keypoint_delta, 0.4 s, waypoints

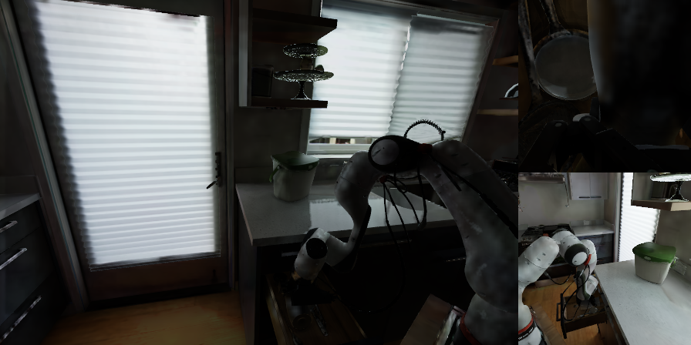R 164 742 693, -10 93 35, -99 -6 -14, 73. Camera 475, 1 29 96, 100 -3 0

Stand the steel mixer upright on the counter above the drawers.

R511462471473514402553519416
